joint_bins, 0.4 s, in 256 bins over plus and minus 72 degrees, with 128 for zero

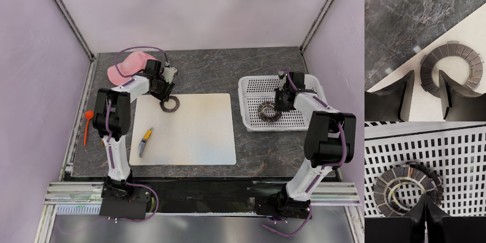R joints -2 108 69 -22 0 -1, 420 -308 38, 50 0 -87, 0 -100 0, 0. L joints -9 119 82 -25 11 20, 454 214 25, 42 -26 -87, -52 -85 1, 35. Camera -133 5 945, 44 10 -89, 11 -99 -6

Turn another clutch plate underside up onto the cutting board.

128 119 126 128 128 128 0 128 125 131 123 128 127 113
